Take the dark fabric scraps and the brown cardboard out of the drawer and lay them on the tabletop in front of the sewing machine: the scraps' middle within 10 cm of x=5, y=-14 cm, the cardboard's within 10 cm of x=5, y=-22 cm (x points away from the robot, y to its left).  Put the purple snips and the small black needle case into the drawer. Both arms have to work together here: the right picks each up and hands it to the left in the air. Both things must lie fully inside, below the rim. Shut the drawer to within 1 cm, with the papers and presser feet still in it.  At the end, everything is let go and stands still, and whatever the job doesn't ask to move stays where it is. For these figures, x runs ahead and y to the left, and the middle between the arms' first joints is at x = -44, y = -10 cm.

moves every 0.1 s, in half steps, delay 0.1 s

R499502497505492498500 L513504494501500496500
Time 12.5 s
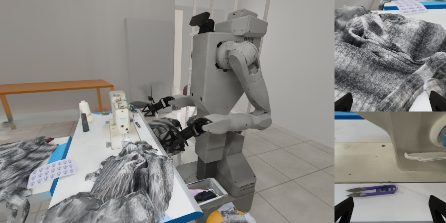C520 R449619551412535469466499594089e600608600 L493619430414536465464503593089e640608493

R495500492510486495500 L525506490505500491500
R491500488518476492493 L541512481507500486500
R488498487522472491493 L553512477508502484500
R484496486524468494491 L558514476507502481492
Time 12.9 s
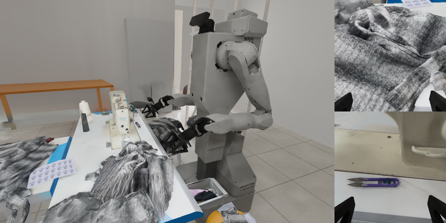C520 R450622550418544462455493589085e595608608 L498620427416542466463502593089e641607492

R484494486524468494495 L555514477507502481492
R486498486524468492493 L552512480509502482493
R485496488524470492495 L552512479509502482500
R483496489524470492493 L553514477509502482500
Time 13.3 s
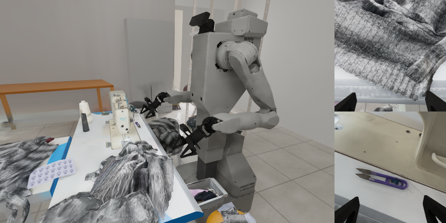C520 R448623547431556453436483575074e580606624 L509623422423555468464503593079e647604488

R483496489524470492495 L553514477509502482500
R483496489524470494493 L550516473509500482494e530482458
R482496491524470494495 L548518473509500482494e530482451
R481496493524470492493 L547520470507502481494
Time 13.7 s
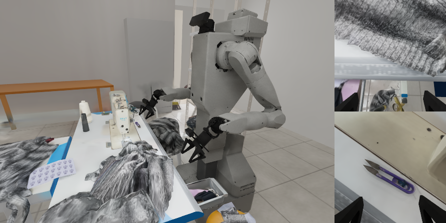C520 R448624544447568450420478555065e561601638 L518626416430566472464501593074e652602482

R481494493526470492495 L546520466507502481500
R477490494525470494493 L543524469509502480495
R477490494524470494495 L542526466509502480500
R474490497524470494493 L540526459507502479495
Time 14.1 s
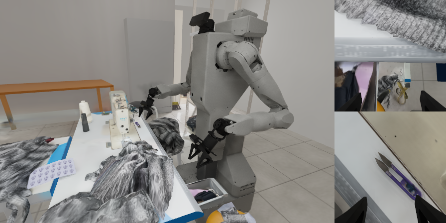C520 R448626541464580452408478532055e540592647 L527630410438575476464501593067e657598471

R474488497525470494500 L544530454508502477500e549422352
R476488496525470494493e388440509 L548536449509504476495e541412345
R477488494526466492495e389442500 L550538444510504474500e532408346
R472494488529464491500e385448484 L551540440508502471495e523406349
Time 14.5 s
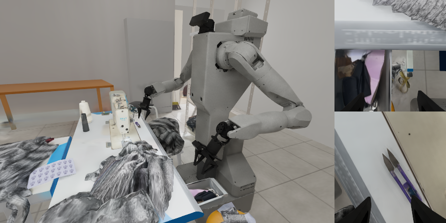C520 R447628540478588459402481511046e523584650 L532635404446582480465500594061e663589451

R468496482529464491500e388456470 L549538441508502471500e512410362
R468496482524470494500e407468469 L539530452508502477500e507422386
R470494483524472494500e417472466 L533524457507502481500e500432404
R471492485521474495500e427478465 L526518465504502484500e497442425
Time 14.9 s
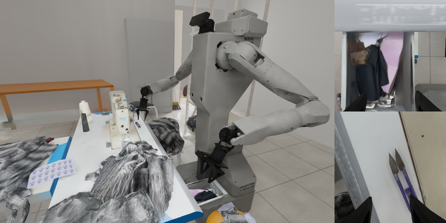C520 R446630539489594467401486493045e511579648 L539640396457589485465499594056e666577433

R471490485516478497500e441482468 L518514475502502490500
R474488484511484500500e455490471 L512510485502502494500
R480486484504492499500 L511510493504500495500e498462459
R490490486 L510508497504500495500e498454453
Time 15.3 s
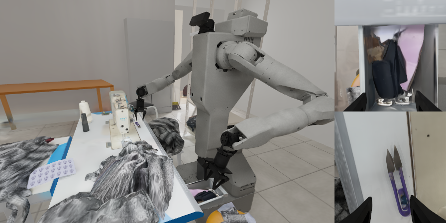C520 R443630539495597477403490479045e502576644 L542643391463592485465501594056e665570423

R496496488503494499500 L509504493502502494500
R496498488505492498500 L507504492
R496498488505492498500 L510508491503500497500e494468468
R488490485502494501500 L509506493504500495500e493462461
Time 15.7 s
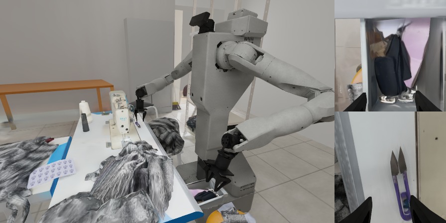C520 R444632538499598481404494474045e500575642 L543644389465593487465501594056e664564417

R490488488e495508485 L508504496502502494500
R493490491e500510489
R500494489
R503498492
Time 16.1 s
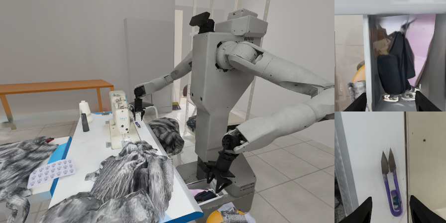C520 R441629537497598482404492473045e498576640 L544645388467594487466501594056e663560412

R503498492
R500498494
R499498496
hold
hold
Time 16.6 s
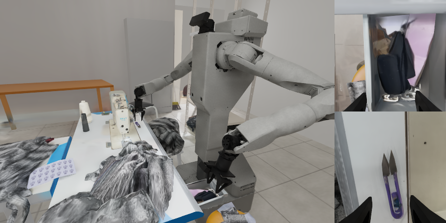C520 R442630536498598481404492473045e498576640 L544645388467594488466501594056e663560412

hold
R498506499 L497506503
R498512499 L494512506
R496516499 L489518507e485490477
R499518497 L485522505e479486471
R501520498 L486522503
R501522498e514522490 L482518498
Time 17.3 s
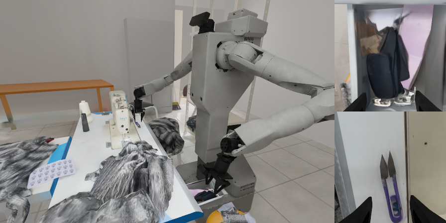C520 R441632536498598481404493473045e499577639 L544650391468594489465499594056e662559410

R501522498e515524488 L486518497
R506522496 L492520497e479484471
R505512498 L496510494e483472466
R500510500 L495506492
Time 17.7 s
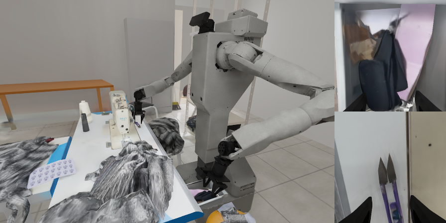C520 R441635536498598481404492473045e500580637 L542654392467594489465499594056e659560408

R500512500 L495508490
R500514500 L497512490
R501516496e514518490 L499514497e486486480
R501518496e515522488 L497510497e485482477
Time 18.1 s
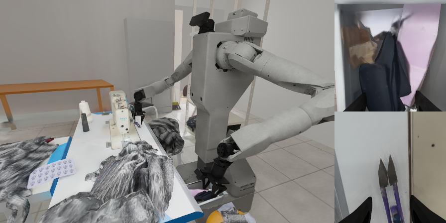C520 R441637536498598481404493472045e501581637 L541656391467594488465499594056e656558404

R506516496 L498504495
R504508499499502497460 L498498493496502499460
R504508499501502498460 L499498496498502499460
R500506500499500502470 L501500498500500500460e493488489
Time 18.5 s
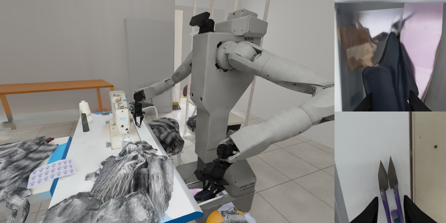C520 R441638535499598481404494473026e502583635 L541657391467594488465500594039e655556402

R500504500499500502480 L501500498498500499466e493488489
R500506500500500500480 L499498497498502499466
R498504499500500500480 L501500498500500500466
R500504500
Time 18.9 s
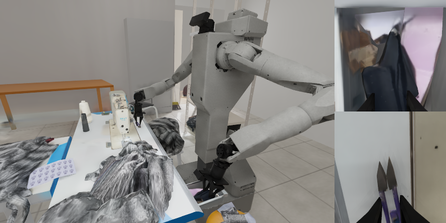C520 R441638535499598481404494473021e503583635 L540656390467593487465500594035e654555401

R500504500
R498504499
R498504499
R500504500
R504490501 L507494505
R505476504 L514488507
R512462502495500496490 L519462518501504498490
R516452502490502492490 L513436524500506500490
R515460499485504488490 L505430534501514498490
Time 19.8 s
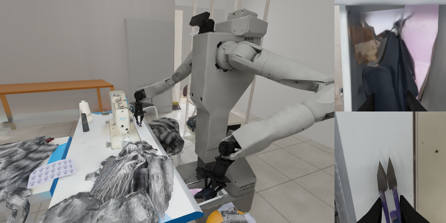C520 R443635534501598479404495473021e503583636 L542651391466593487466501594035e657552402

R514472497484502486490e524514504 L501440545503522497490e524494517
R521484495483500483490e528520499 L493440542503524497490e520504520
R519494494487500489490 L491460524502514501490
R520492492487502489490 L483474536499514502490
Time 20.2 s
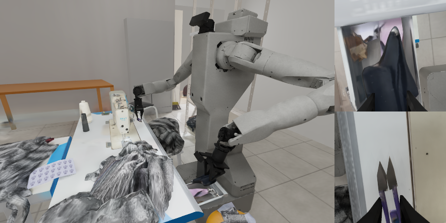C520 R445628534509594468403500475021e506584638 L540638397465594492479501598035e660548402

R519484490484502486490 L475480553498520499490e482502485
R517478489481502482490 L461472567502526501490e469500474
R510486495489500490490 L465474538501518503490
R514490497489500490490 L464476529497516501490
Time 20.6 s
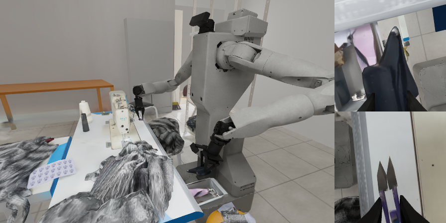C520 R448625532516589457403506476021e509586638 L537635408465594499491498600035e657548400

R518482492484500486490 L462482546497520501490
R522480491481502482490 L455480560499524502490
R513488494489502490490 L464478542499516502490
R515488493489500490490 L460474534497516501490e431454445
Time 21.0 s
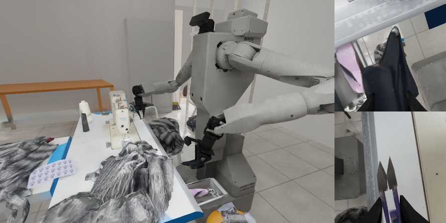C520 R450622530523582448404512476021e512588637 L531633417466594502505500600035e649546394

R519482490484500486490 L456476546497520503490e409440433
R523478489481502482490 L453476566500526500490e408462441
R515488495489502490490e509500505 L452470551497522503490e426478458
R515488493489500490490e506500506 L439466557499524504490e440526483
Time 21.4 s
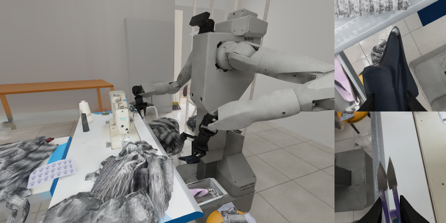C520 R453619528529574440405518476021e514591636 L527632424467594505514500599035e640541387

R515482493485500488490 L432466571499530504490e442562496
R513478494482502485490 L425466590499536502490e432580501
R510488497487502489490 L428466582499532504490e427564495
R517492493487500489490 L414464597499538504490e403560486
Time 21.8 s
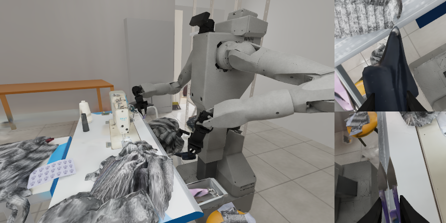C520 R455615527534565432406523475021e517592636 L523630428467594507519500598035e635543385

R518486492484500486490 L405464610499544504490e371548475
R518484492481500482490e513508498 L392462623499550504490e340536466
R508490496489502490490e504498506 L400462613499546504490e347526464
R501496503 L408464603497544503490e353516464
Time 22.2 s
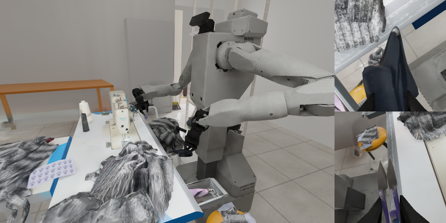C520 R459613524540553425409530472021e519594635 L519629433467594509525499597035e631546385

R501498504 L410464595497542503490e357512465
R507490498492500493490 L397464608495548502490e330512464
R507492498492500493490 L405466599495546502490e339504463
R510490497488500491490 L392464612494552504490e312502462
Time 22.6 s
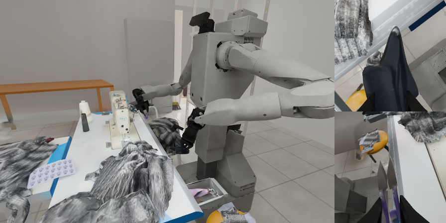C520 R459613524541550424409531472021e520594635 L516628438467594512530498595035e626548384

R508492496491500495490 L398466601494548504490e320494463
R510488495489500490490 L385464614492554504490e294492464
R508492496492500493490e502498505 L392466604492550504490e303484463
R503496497e497494508 L400468594492548504490e311476464
